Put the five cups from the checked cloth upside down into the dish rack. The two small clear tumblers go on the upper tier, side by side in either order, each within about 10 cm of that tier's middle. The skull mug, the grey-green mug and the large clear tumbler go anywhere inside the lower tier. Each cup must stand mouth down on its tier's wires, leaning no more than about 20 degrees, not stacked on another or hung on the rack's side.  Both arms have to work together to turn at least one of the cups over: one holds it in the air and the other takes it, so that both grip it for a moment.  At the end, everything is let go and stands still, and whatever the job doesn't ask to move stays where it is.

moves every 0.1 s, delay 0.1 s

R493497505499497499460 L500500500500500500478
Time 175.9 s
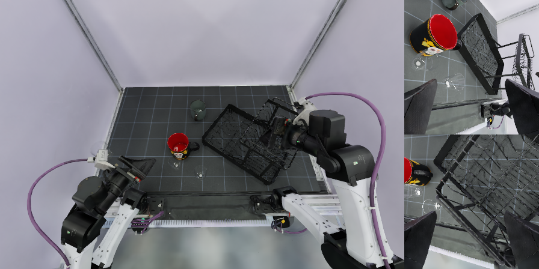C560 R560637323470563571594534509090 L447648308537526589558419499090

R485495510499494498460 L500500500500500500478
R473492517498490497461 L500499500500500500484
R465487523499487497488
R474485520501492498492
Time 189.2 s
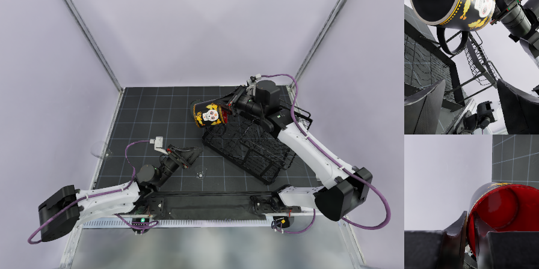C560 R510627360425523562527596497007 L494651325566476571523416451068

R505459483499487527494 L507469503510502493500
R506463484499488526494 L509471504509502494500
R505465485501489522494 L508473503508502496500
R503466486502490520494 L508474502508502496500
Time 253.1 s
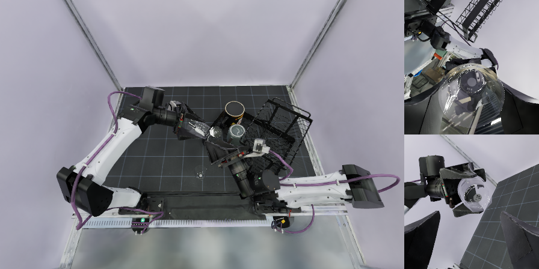C560 R506631319458475587548576545080 L497635334591542505534421551061

R495492498505496502500 L504472497500504491490
R496493497505496501500 L503474497501504492490
R498493496504497501500 L502477496501504493490
R498495497504497500500 L502478496502504494490
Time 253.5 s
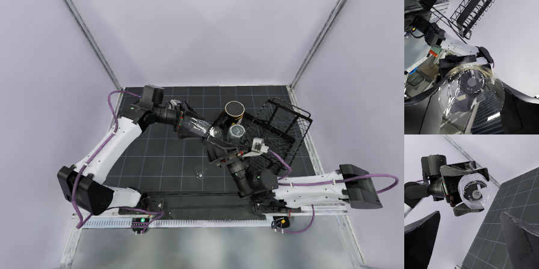C560 R505630320457472586545576547080 L498633334592539504531421553061

R498496497503497499500 L502478496502503494490
R497497497503497499500 L501478496502503494490
R498497498503498499500 L501481496502503495490
R499498498502499499500 L500486497501502496490
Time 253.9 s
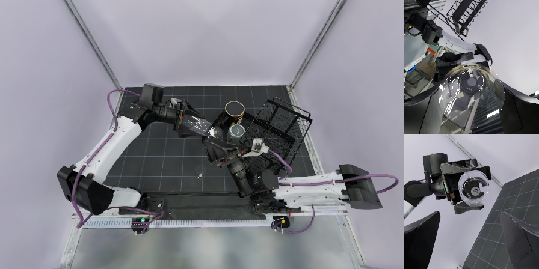C560 R504630319456471585544575549080 L499630334593537503530420552061

L500493498
L500498499
hold
hold
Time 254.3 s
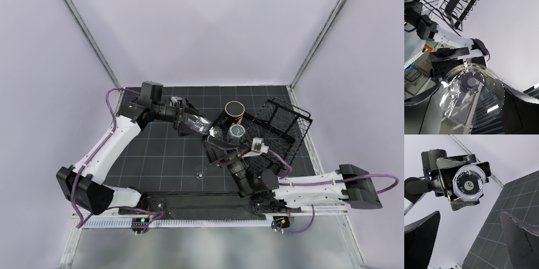C560 R504629319455470584545574550080 L499627333594534501528419551061

hold
hold
hold
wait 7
L500502500
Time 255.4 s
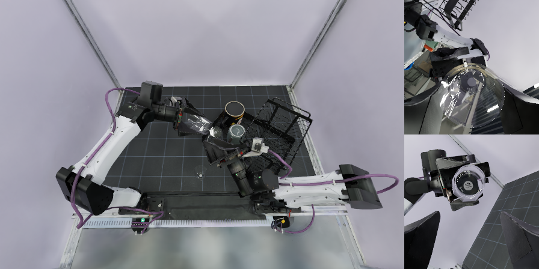C560 R504629319455470584545574550080 L499627333594533501528419551061

L500503500
L500503500
R498497507 L500503501
R495493512 L500503501
R490490519 L500503501
R484486523 L500502501
R479484523500497500500
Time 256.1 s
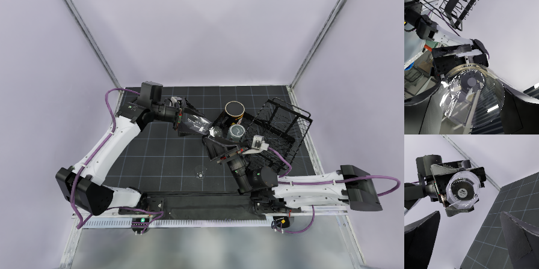C560 R505628324459470586546574548080 L499627333594534502528419551061

R477487521500495499500
R479490516500495499500
R482492511500495500500
R485494505500495500500
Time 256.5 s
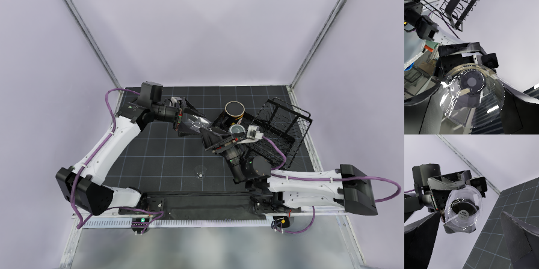C560 R501626330459470586547574548080 L499628333594534502528419551061

R489494502500496501500
R492493502500497501500
R493492502500497502500
R493492502
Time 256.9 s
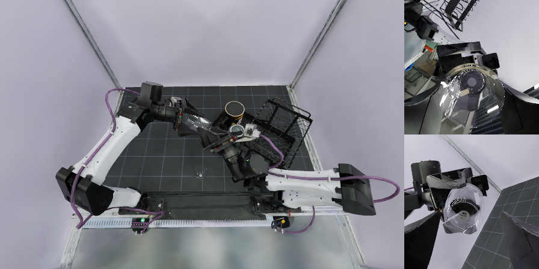C560 R500626330456470585547573549080 L499628333594534502528419551061

R493492502
R494493501500498501460
R496497501500499500460
R499500501499500500460
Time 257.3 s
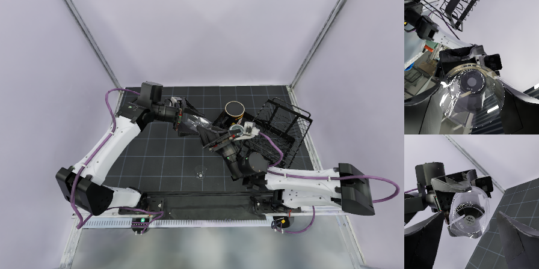C560 R498624331456470584545574550060 L499628333594534502528419551061

R499500500500500500460
R499500500500500500460
R499500500500500500460
hold
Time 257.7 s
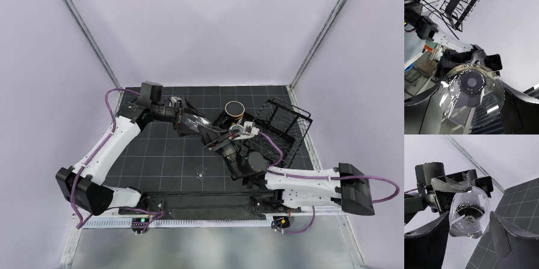C560 R498624331455470584545574550051 L498628334594534502528419551061

hold
L501500499500501500524
L501500499500501500524
L500500500500500500523
R501498499
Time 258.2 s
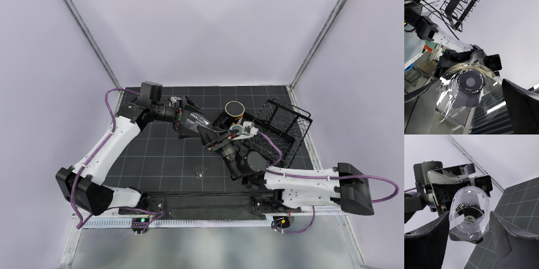C560 R497625331455471584546574550051 L498628334594534502528419551084

R503496499
R503496499
R503496499
R512498497 L492499501
R522500495 L484497503
R527502495499500499490 L476495504503501502500
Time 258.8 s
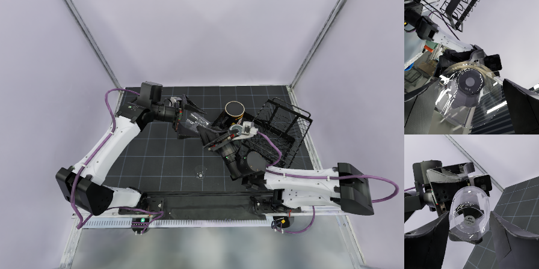C560 R499623331455469584544574550051 L497628334594535503528419552084

R527511497496500494490 L471492503506502502500
R519517505493501488490 L476496495512504505500
R512522510491501483490 L482503486515506509500
R511524513489501480490 L489511478518508512500
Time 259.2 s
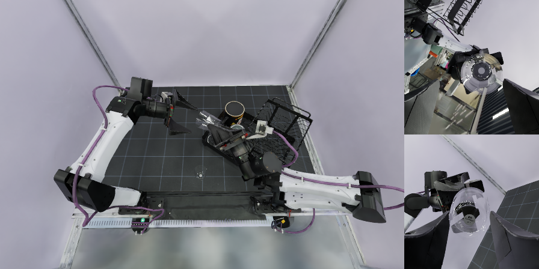C560 R507620330456470585544575549051 L490626336593537506531417546084

R512521514489501479490 L492515477521508515500
R518517515488500479490 L495524476523508517500
R522516516487501479490 L498528473524509518500
R524517517486500478490 L499534475524509519500
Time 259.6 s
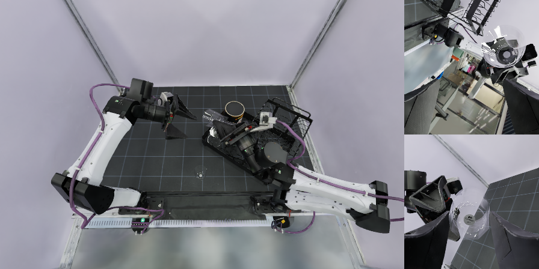C560 R513621334454484588556571542051 L489630331588547506544415529084

R525519516485500477490 L499543477522508520500
R529522516483500476490 L499550482521508521506
R533521516482500476490 L499553486521507521506
R536519515481500475490 L499551490523507520505
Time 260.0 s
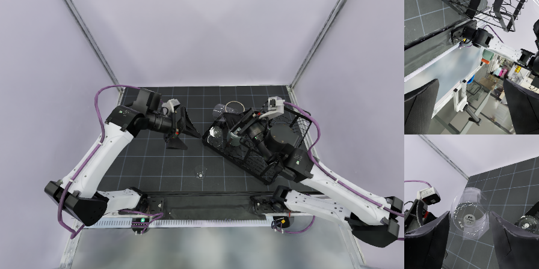C560 R523620341456502590569564533051 L490641322579561507560420507087

R538520515480499475490 L499549492524507519500
R525521508484498479490 L498534499520504513500
R526523506483497479490 L498533501520504513500
R529524505483497478490 L499534502520504513500
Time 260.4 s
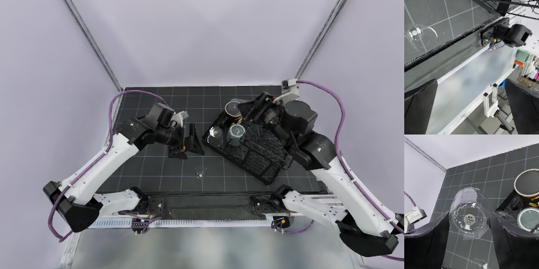C560 R535619346461521590580557521051 L490654316569572510572432489089

R527517506486498481490 L499530501517504511500
R536512506488500481490 L499532498517505512500
R537511502487498481490 L498532501519504512500
R533511503488498483490 L498529501518504510500
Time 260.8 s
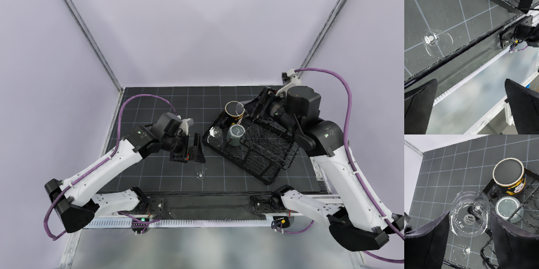C560 R544622348466541584588545514051 L490664314560578517579445474089

R539512504487499482490 L499530499518505511500
R538516500485497481490 L499530503519504511500
R537514499486497482490 L499527504518503510500
R541516499486498482490 L499529502518504511500
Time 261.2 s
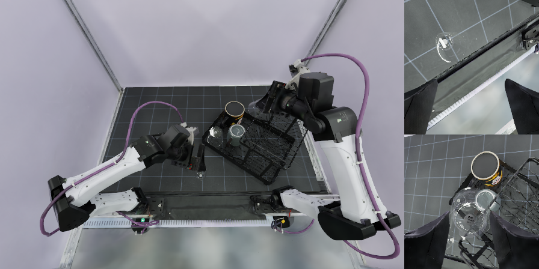C560 R557622351475555580594534506051 L491673310552583521582458461089

R541520496485496481490 L498529504519503510500
R540519496486497483490 L499527505518503510500
R540523496485496482490 L498528505518503510500
R535526495485495484490 L499524508518503509500
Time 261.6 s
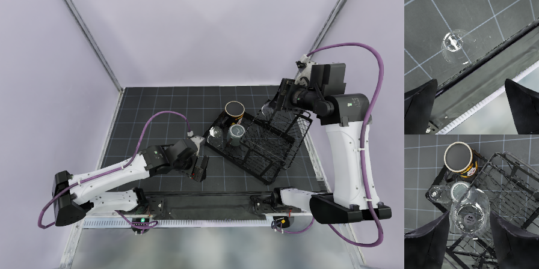C560 R568625351483567572598522502051 L490680308546584529582472451089

R533527495486495485490 L499525509517503509500
R526523496489496487490 L499522509514502508500
R519521498491495489490 L499518510513501507500
R513519499493496490490 L499514510512500506500
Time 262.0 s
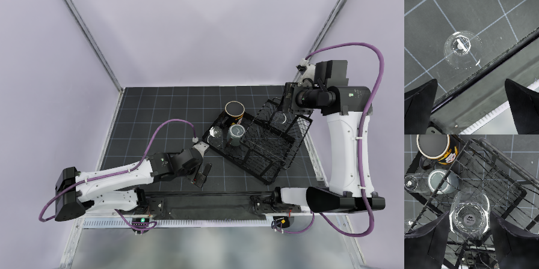C560 R575630350488575565599513503051 L491686308542584535581483445089

R512520500493497491490 L499513509511500506500
R512521501493498491490 L498513509509500505500
R511523501492499492490 L497512509509500505500
R511525500491499492490 L497512508508500504500
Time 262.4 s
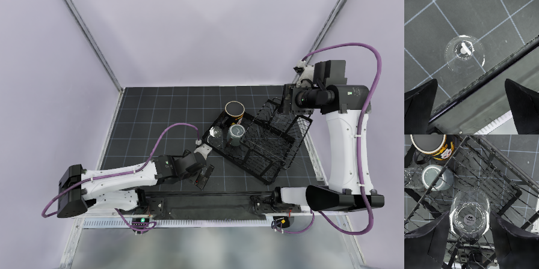C560 R577632351490577562599509506051 L492688309539583540581490442089

R511526500491499492490 L497511507508500504500
R511525500491499492490 L497511506507500504500
R510523499492500493490 L496510507507499504500
R509519499493500494490 L496508506506499503500
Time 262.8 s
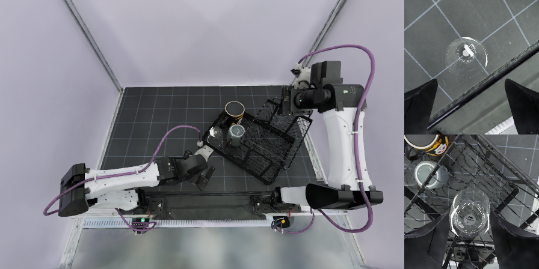C560 R578635351492580559600506506051 L492690309538583542580494440089

R507517499494500495490 L496507506505499503500
R507515499495500495490 L496506505504499502500
R506515499495500495490 L496506505504499502500
R506515499495500495490 L496506505504498502500
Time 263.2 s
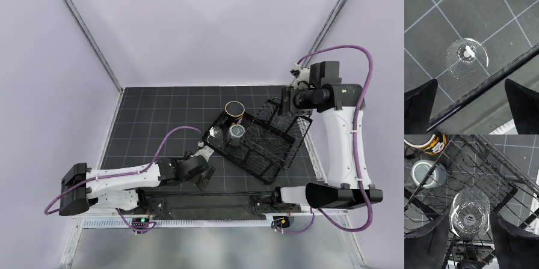C560 R578636351492581559600505506051 L492690309537582543580495440089

R505512499496499496490 L496505504504499502500
R504507500498499497490 L497503503503499501500
R502502500 L499501502
hold
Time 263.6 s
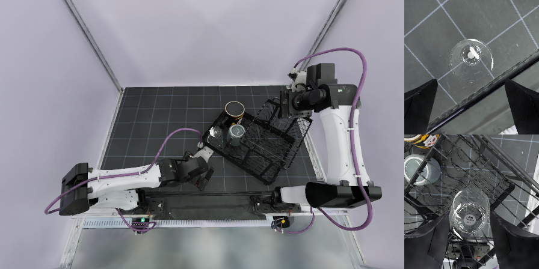C560 R580639351495583555600501506051 L491692310535582546581499441089

hold
hold
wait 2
R499503500 L501506501
R499508500501500501490 L503512502
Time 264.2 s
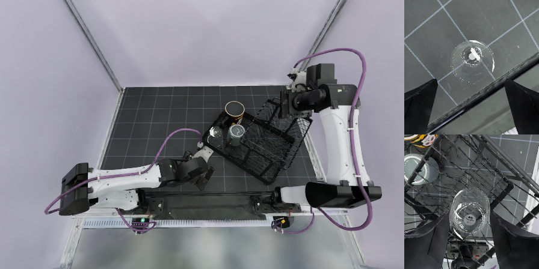C560 R580639351496583555600501507051 L491692311535581547581499441089

R499514499 L504520504499501500500
R499515500504500502490 L506525507
R498513501506500502490 L508526508
R499513503507500502490 L511525510
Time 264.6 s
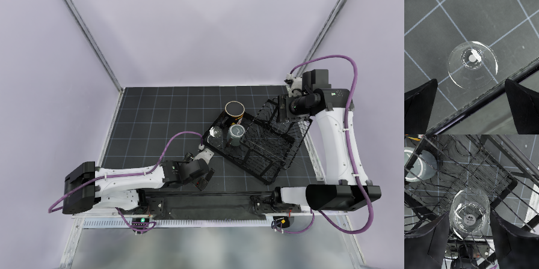C560 R580647349496585552600501507051 L491699312534582547580501440089

R499511505506500501490 L512521509
R499511507506500501490 L513518508498501497500
R500508507505500501490 L511513506498501497500
R500508505503500501490 L509510505498501497500
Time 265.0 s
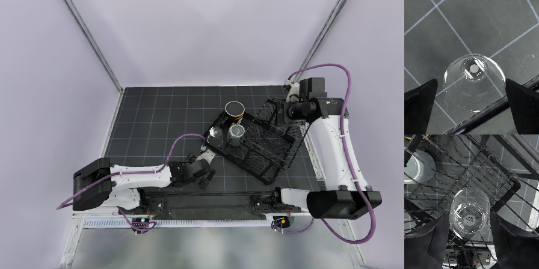C560 R580651349495583555600501507051 L493705314533582547580502440089

R500507503 L506506503498501497500
R500507503 L504503501498500498500
R500507502 L503502500
R500507502 L502502499
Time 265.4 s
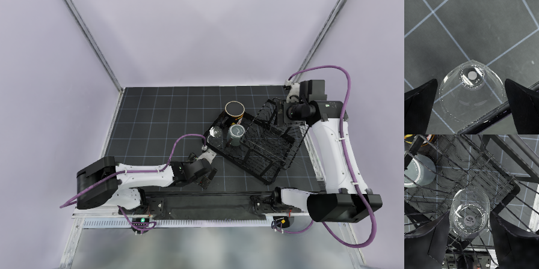C560 R580651350495582557600501507051 L494706315535581547580501440089

R500507501 L502502499
R500507501 L502502499
R500507500498501501522 L502502499498500499460
R500507498497501501522 L501501500498500499460
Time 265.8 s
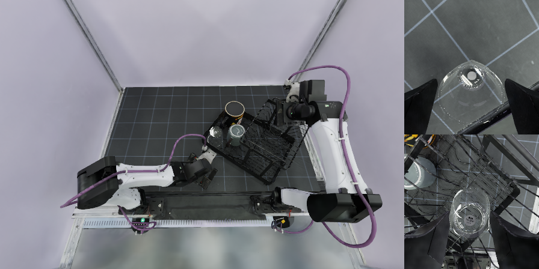C560 R580651351495581559600501507051 L494707315535582546580500440085

R501507497497501501521 L501499500499500499460
R501501498 L501499500499500499460
R500496498 L501499500499500500460
R499495498 L501500500499500500460
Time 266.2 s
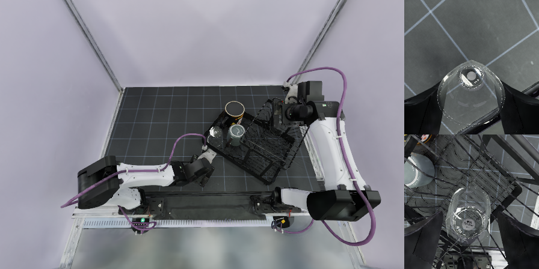C560 R580654351495583556600501507071 L495707315535582546580499440062

R499495498 L501499500
R500487493 L501489500
R500479487 L500478500
R500465479502500502500 L501466501501500496490
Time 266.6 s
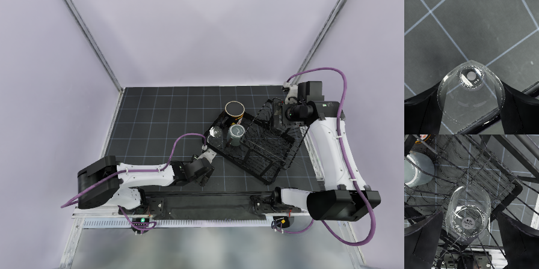C560 R580654349495584554600502506071 L494707314534583544580499440062

R500454474503500503500 L503455503503499490490
R493454475502502510500 L507450507505499481490
R485461477500502517500 L510450511506498476490
R473470481497502523500 L513452514506498474490
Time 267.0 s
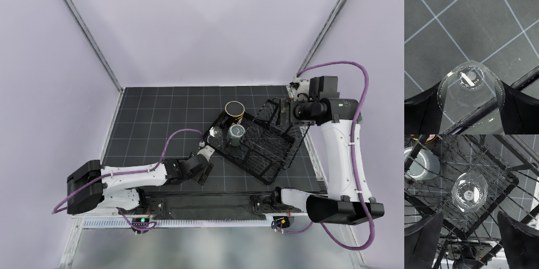C560 R580640343491581558600507505071 L495694316544576547580490441062

R463474484496503527500 L514456515506499473490
R455477488495502529508 L516457516506499472490
R451479492495502530508 L518455517507500471490
R449481494495502531506 L520450518508500469490
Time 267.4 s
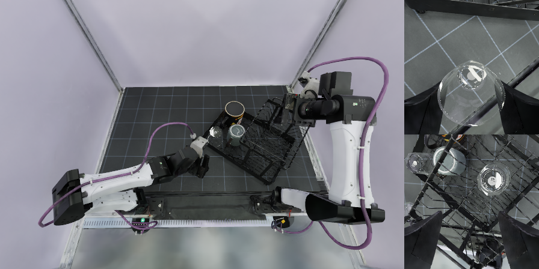C560 R571634340475578557595531500079 L498684321559562552578474443062

R447482496495501531500 L521447519508500468490
R449482497495501531500 L521444519508500467490
R450483499495501531500 L521442519508500466490
R452484501496500531500 L520439518509501465490
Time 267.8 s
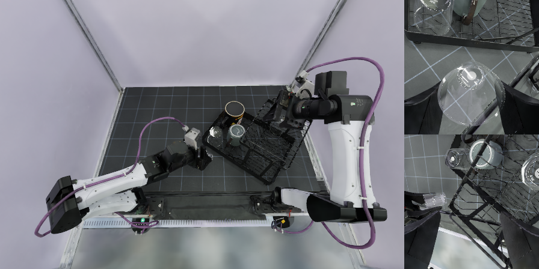C560 R560631338458573553585552497079 L501674327570545555571460442062

R452484502495500531500 L519437517509501465490
R454482503496499531500 L517434516509501464490
R455479503495499531500 L516432516510501464490
R457478503495498531500 L514433516509502465490
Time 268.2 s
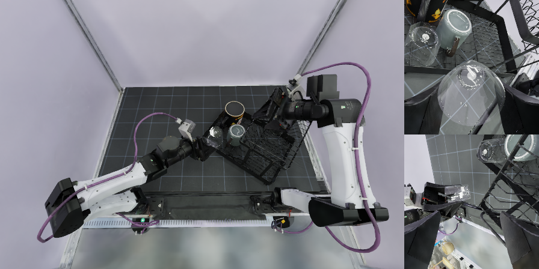C560 R548629338440563549569572490079 L505660333578521559559445441062

R458476502495498530500 L512435516509502465490
R460476502494497530500 L510435515509502465490
R462475502494496529500 L508432513510502465490
R472478502496496523500 L505444506509502472490
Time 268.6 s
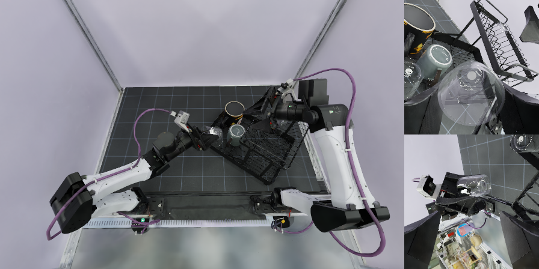C560 R537626338426550544548586483079 L509648340580497560543434439062

R476478502497496521500 L502443505509502473490
R478480501497496519500 L501443504509502474490
R479482499497496518500 L500445506509501475490
R481484498498495516500 L500448506508501477490
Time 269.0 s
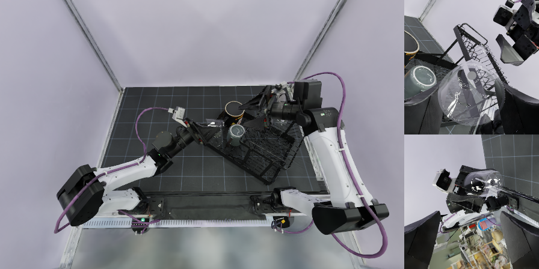C560 R532623339417538541531592477079 L511639343578480559530429437062

R484484499499496514500 L499447504509501479490
R487486499500496512500 L497447503509501480490
R488488498501496510500 L496452502509500482490
R490489497501496508500 L497459501507500485490
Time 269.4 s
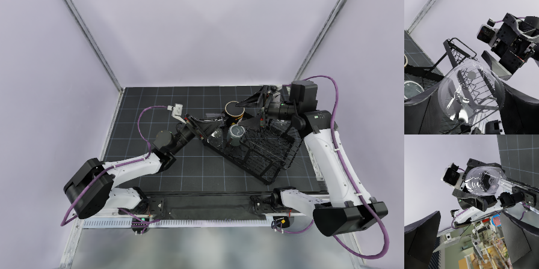C560 R528621340413530539520594472079 L511632346574467558519427434062

R490490497501496507500 L497463500507500486490
R491491496501496507500 L497464501506500487490
R491493496501496507500 L496464501506500487490
R492494496501496506500 L496466501506499488490
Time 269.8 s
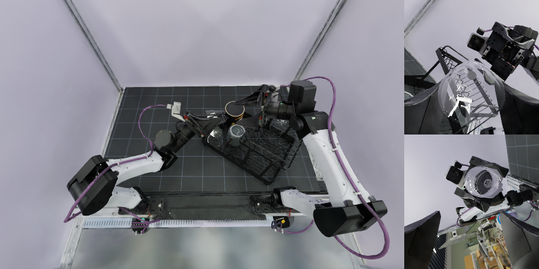C560 R527620340411526538516594471079 L512629346573462557515427433062

R493493496502496505500 L496469500505499490490
R493493496503496504500 L496473500505499491490
R494494495503497503500 L496475499504499492490
R494496495503497502500 L496476499504499493490
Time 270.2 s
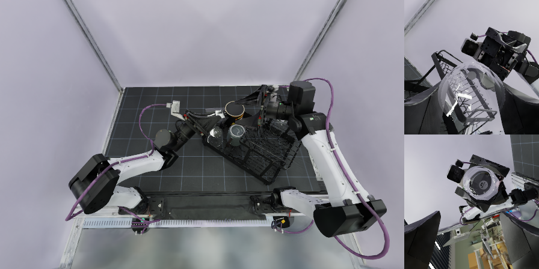C560 R526620341410524537513595470079 L512627346571458556512428432062

R495496495503497502500 L496477499504499493490
R496496496503497501500 L497480500504499494490
R498497498 L497486499503499495490
L498493500
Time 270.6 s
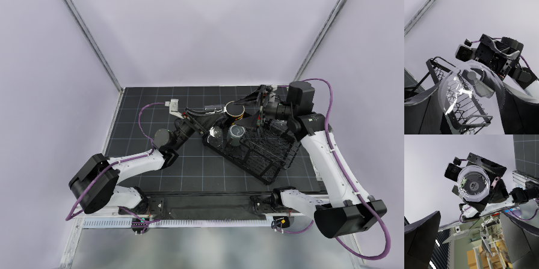C560 R525619340409522535512595472079 L511622346569453555509430430062

hold
L501502500
L502503500
L502504500
